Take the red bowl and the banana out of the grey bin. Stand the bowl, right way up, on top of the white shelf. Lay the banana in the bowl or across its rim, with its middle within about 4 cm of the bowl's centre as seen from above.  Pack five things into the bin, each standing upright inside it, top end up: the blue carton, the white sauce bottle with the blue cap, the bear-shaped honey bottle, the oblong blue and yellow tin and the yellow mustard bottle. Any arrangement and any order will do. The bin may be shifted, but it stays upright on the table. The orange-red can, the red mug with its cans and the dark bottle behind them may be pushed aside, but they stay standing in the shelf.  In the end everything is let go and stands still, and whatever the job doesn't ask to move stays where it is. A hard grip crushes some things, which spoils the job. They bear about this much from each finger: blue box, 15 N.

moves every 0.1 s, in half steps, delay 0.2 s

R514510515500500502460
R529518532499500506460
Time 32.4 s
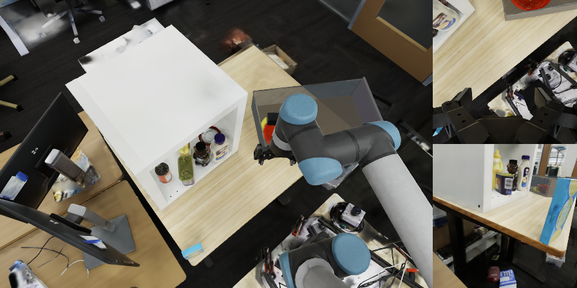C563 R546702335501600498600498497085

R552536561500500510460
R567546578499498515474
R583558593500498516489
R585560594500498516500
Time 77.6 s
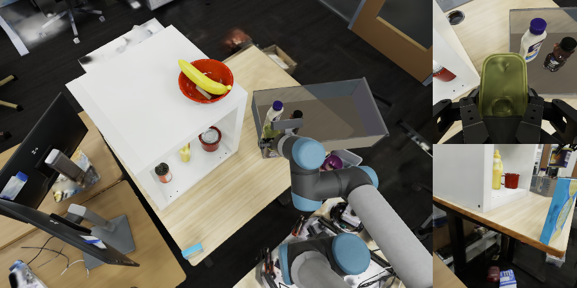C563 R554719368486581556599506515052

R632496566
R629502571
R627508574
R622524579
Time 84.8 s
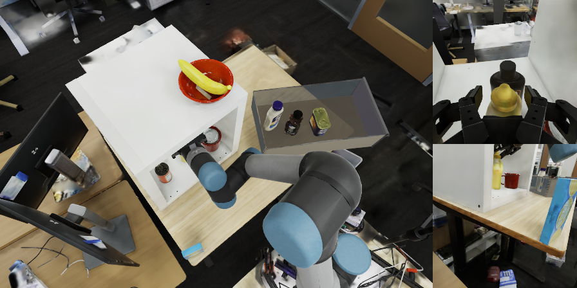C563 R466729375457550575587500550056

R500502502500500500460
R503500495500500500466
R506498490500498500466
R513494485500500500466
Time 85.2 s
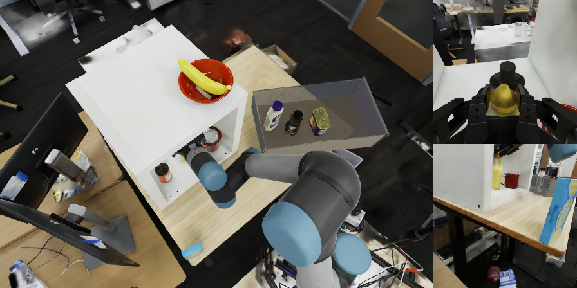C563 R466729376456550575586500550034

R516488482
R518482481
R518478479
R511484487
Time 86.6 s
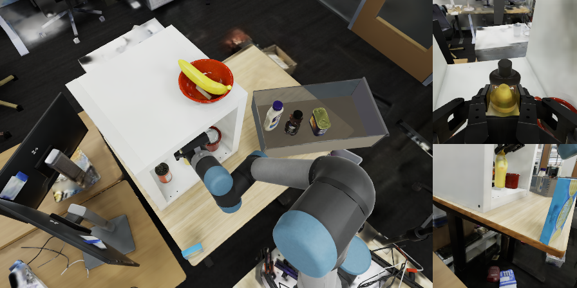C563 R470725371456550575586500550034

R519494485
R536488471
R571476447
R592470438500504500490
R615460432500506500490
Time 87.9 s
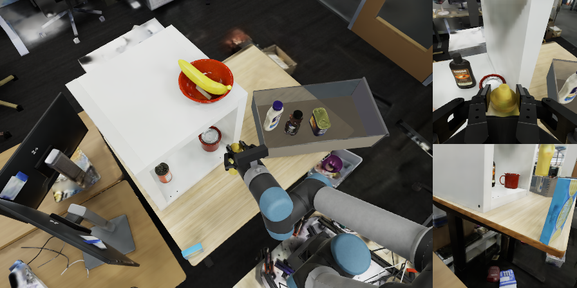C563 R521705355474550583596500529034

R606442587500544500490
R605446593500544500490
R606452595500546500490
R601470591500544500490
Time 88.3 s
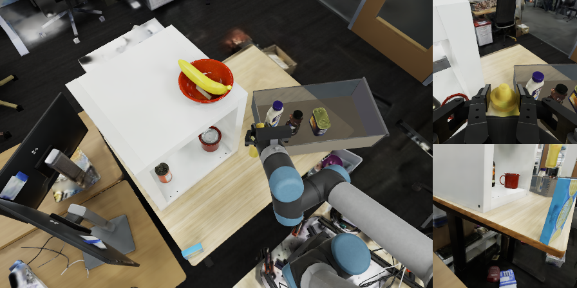C563 R540694370498550587600500503034

R593484586500542500490
R575518568500532500490
R559540555500526500490
R540582537500518500490
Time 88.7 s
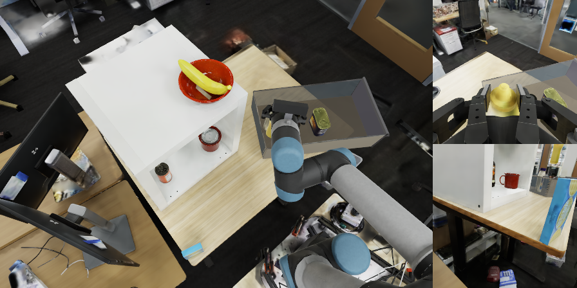C563 R558691386520550584597500477034

R532606531500514500490
R522626521498510500490
R516626515498506500490
R510626508
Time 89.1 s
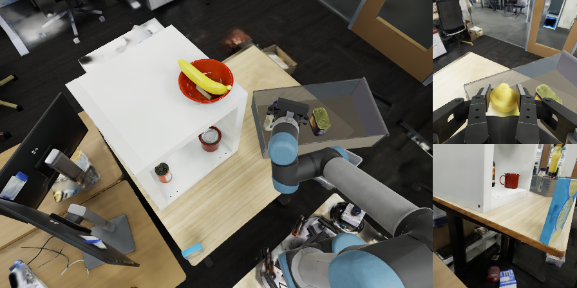C563 R564707392528549582595500468034

R507624504500502500490
R503602503
R502582501
R500554500
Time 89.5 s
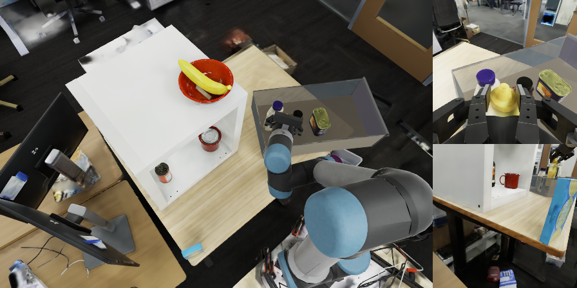C563 R565729393529549582594501467034

R500544498
R500524498
R501514498
R500506500498502500520
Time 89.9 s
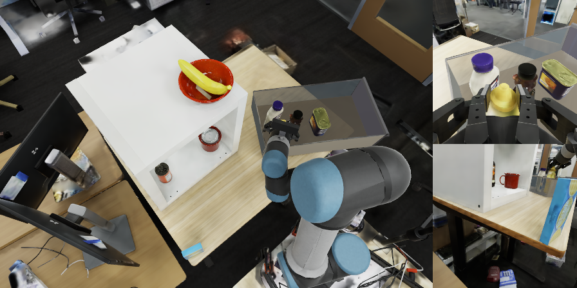C563 R565736393529549582594500466034

R500506500498500500520
R500504500498500500520
R500502500500500500513
hold
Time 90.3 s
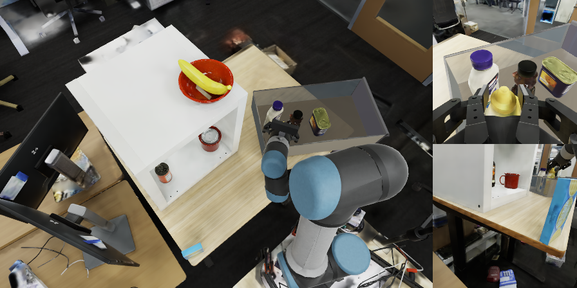C563 R565737393529550582594500467053

hold
hold
hold
R493490481
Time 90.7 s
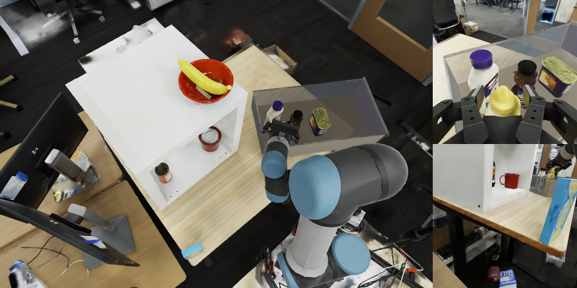C563 R565737393529550582594500466054

R487478462
R472468437496502501490
R465468424492504502490
R444476409485512506491
R432484401480518509500
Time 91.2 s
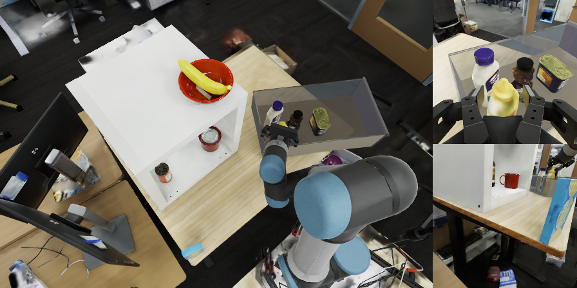C563 R561732384530552580594500465044

R420488392474522513500
R417488389473522515500
R414486385473522517500
R413486388475522516500
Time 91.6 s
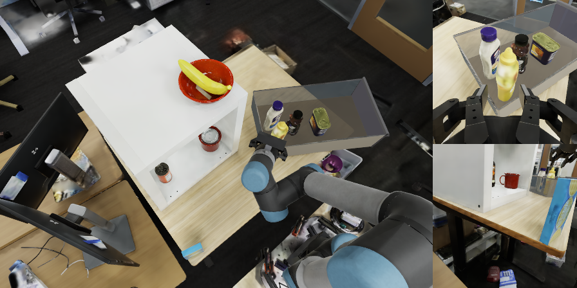C563 R548731365535566567589499454044

R413486388475522516500
R413488388476524518500
R412488386476524520500
R412488386476524520500
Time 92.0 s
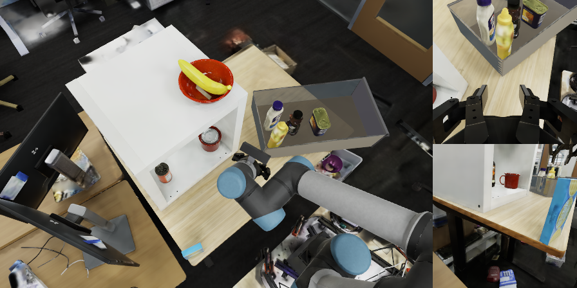C563 R532729344536579549581499442044

R413488388476522520500
R413488388477522522500
R411488388479522524500
R410490386479522524500
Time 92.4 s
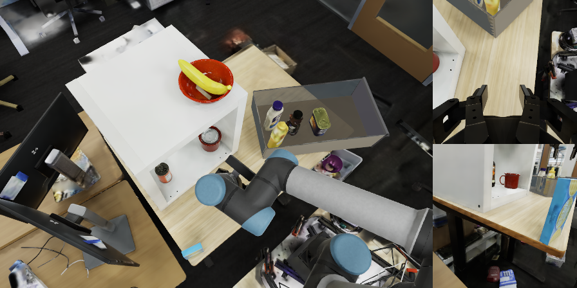C563 R516727323531590531572500430044

R410490386479522524500
R412490386479522524500
R412490386481524525500
R412490386481524525500
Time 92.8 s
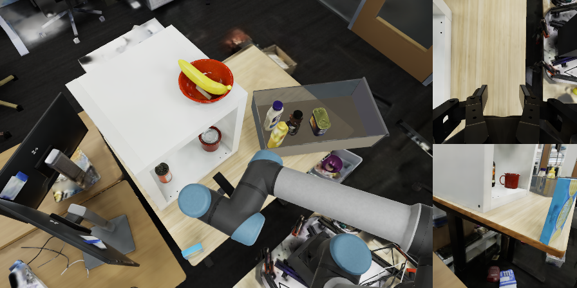C563 R500724302519597515561500421044

R416490395483522525500
R423490404485518522500
R441494428490514517500
R458496447493510512500
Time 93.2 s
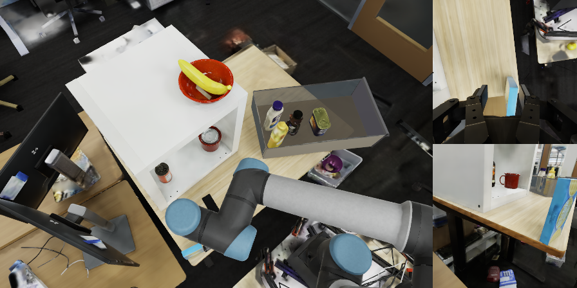C563 R485723283505600503549500413044

R480498476498506507500
R489500490
hold
hold
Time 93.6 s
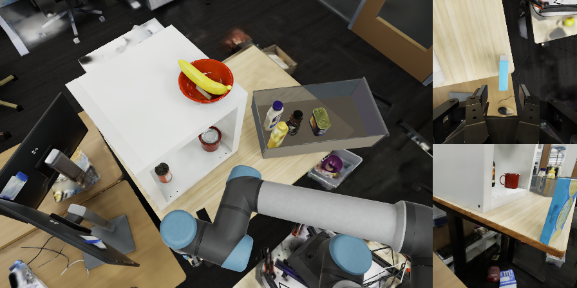C563 R480722277500600500545500411044

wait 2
R500524498
R500548498
R500586498500504500500
R500604498
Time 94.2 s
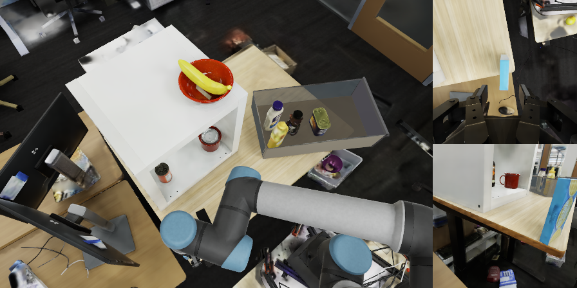C563 R480726276500600500545500411044

R501600498
R501580498500502498500
R503560497
R504550499
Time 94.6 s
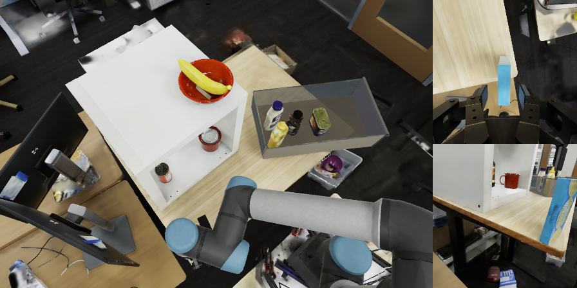C563 R479742276499600500543500410044

R504530499
R504514499
R504504499
R504504499
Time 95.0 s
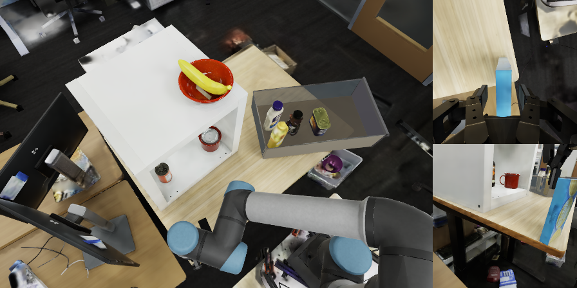C563 R479748276500600500543500410044

R502504500500500500475
R502504500500500500475
R502504500500500500477
R502502500500500498492
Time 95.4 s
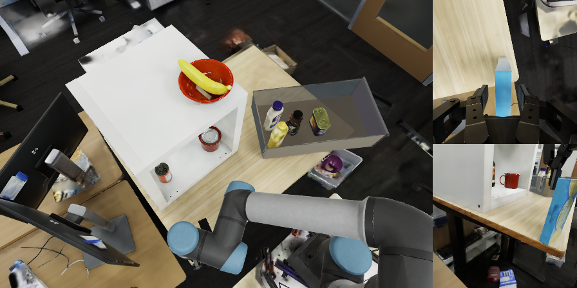C563 R479748276500600500543500410027

hold
hold
hold
R502482500
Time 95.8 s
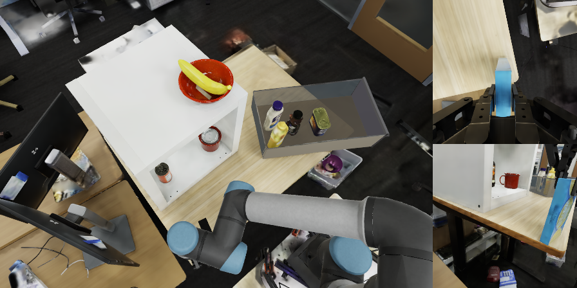C563 R479748276500600500543500410019

R502464500
R500430500
R498410500
R496410501
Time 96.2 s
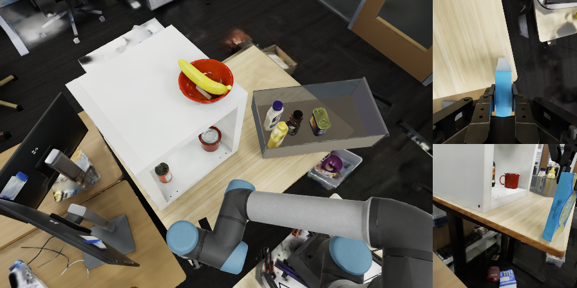C563 R480743276501600500543499410019

R496426501
R496458501
R498478500
R498494500
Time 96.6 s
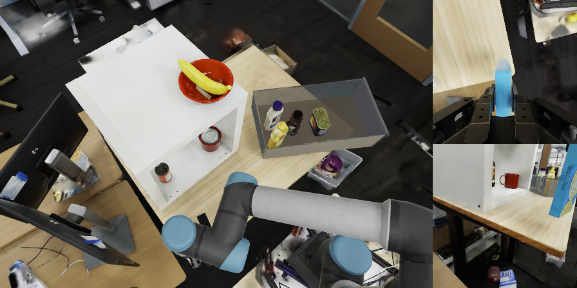C563 R480730276501600500543499410019

R498494500
R498494500
R498494500
R498496500
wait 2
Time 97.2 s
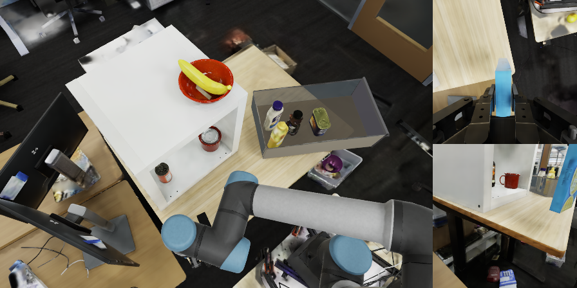C563 R480730276501600500543500410019

R513490517
R527484535
R556472567
R572468583
R587462600
R588462604
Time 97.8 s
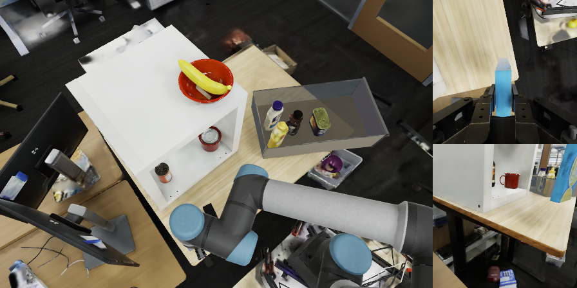C563 R488725286500600500543500410019

R590460607
R590460606
R592462605
R592462605
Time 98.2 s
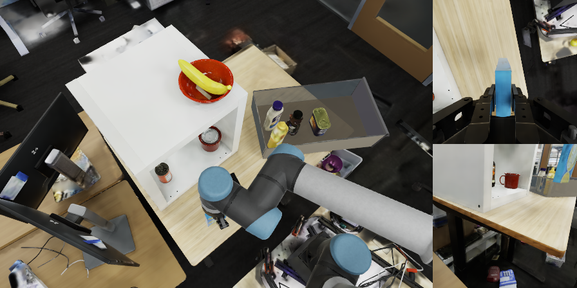C563 R503717305500600500543500410019

R592462605
R590462606
R588462608
R587462608
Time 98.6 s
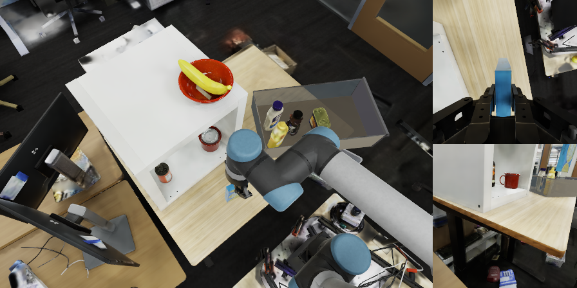C563 R519710324500600500543500410019

R587462608
R588464608
R589466612
R587468612
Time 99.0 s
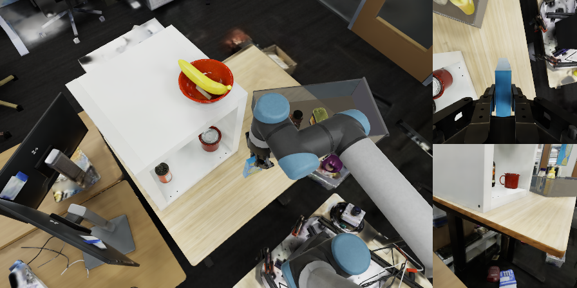C563 R535703344500600500543500410019

R586470613
R586472613
R584476615
R585478617
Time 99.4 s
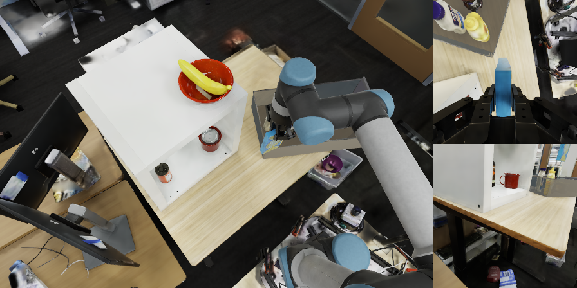C563 R551697364500600500543500410019

R583484618
R581488620
R578500623
R574506626
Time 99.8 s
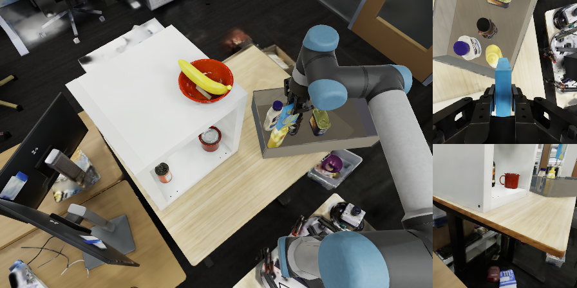C563 R566693386500600500543500410019

R566528624
R555542624
R544572613
R540590605
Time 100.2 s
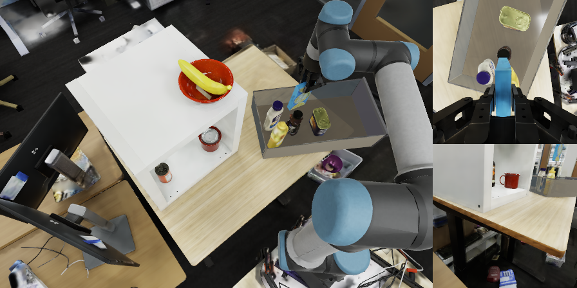C563 R577696408500600500543500410019

R532610581
R527614568
R517618545
R514622534
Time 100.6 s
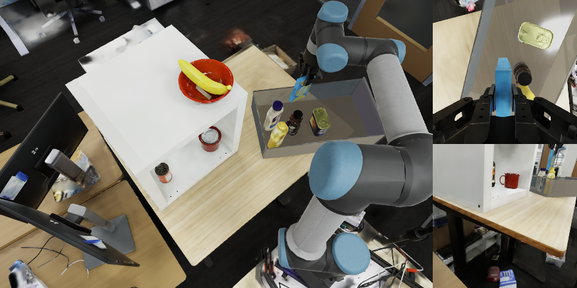C563 R583713424500600500543500410019

R509624518
R507624513
R505602505
R504582499
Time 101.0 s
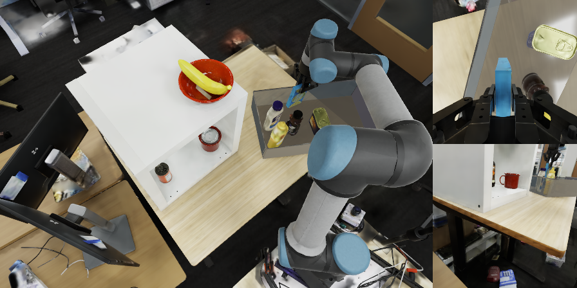C563 R585734429500600501543500410019

R503558497
R501548498
R501528498
R501518496
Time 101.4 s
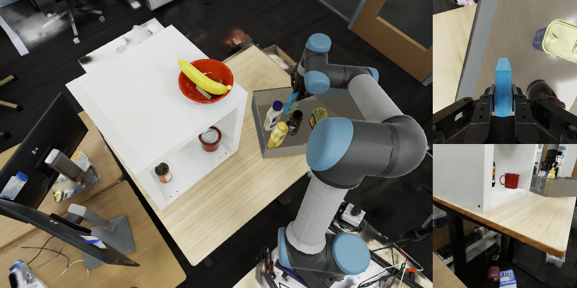C563 R585745430500600501543500410019

R503510495
R501510496
R501508498499500502519
R501510498499500502519
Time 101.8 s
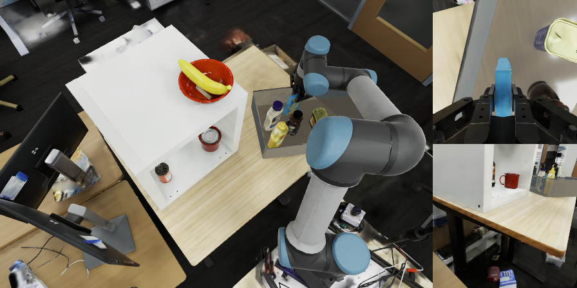C563 R585746430500600500543500410019

R501508498500500500517
R501506498500500500505
hold
hold
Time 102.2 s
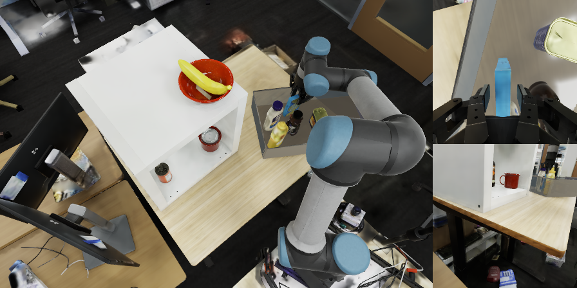C563 R585747429500600500543500410038

hold
hold
R500474500
R500450500
R500414502500500500540
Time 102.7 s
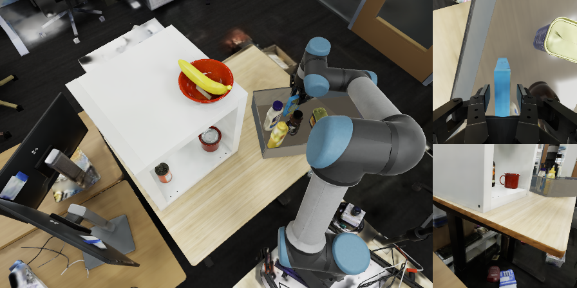C563 R585747429499600500543500410038

R500398502500500500540
R500378502502500500540
R500374502502500500534
R500392502502500500521
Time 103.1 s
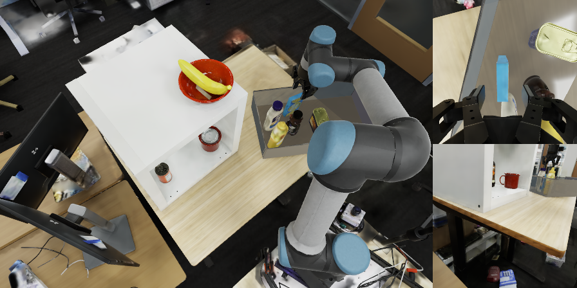C563 R585731429499600499543500410063

R500418502502500500509
R500456500
R500476502
R500492500
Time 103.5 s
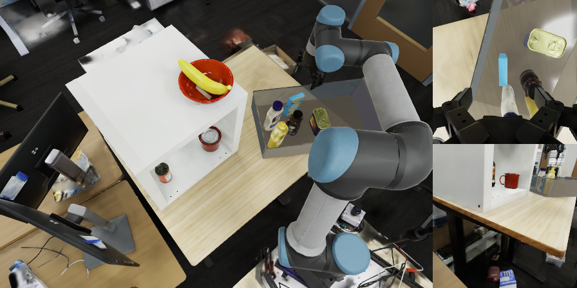C563 R585716429500600500543500410085

R500492500
R500494500
R500494500
R500496500
hold
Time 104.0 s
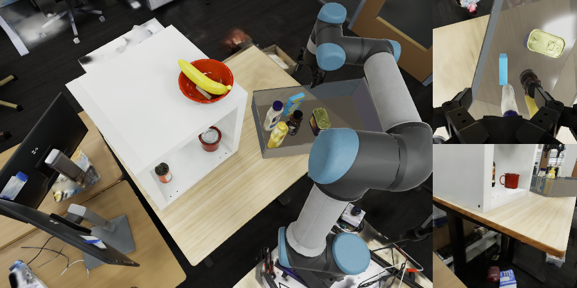C563 R585715429500600500543500410085

hold
hold
hold
hold
